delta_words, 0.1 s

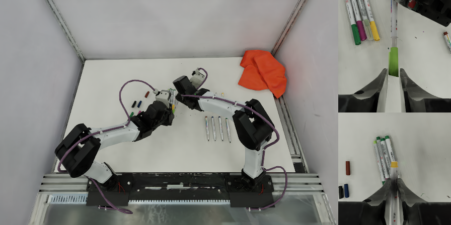R 32 852 577, -5 66 75, 84 43 -32, 10. L -21 854 465, 43 55 72, 90 -25 -35, 13. Camera 949, -3 87 49, 100 3 0

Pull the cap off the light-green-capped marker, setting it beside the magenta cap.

R right 64 down 5 away 41 tipaway 1 cw 3 tipright 9 close 10 L left 36 down 11 near 25 tipnear 2 cw 3 tipleft 4 close 13
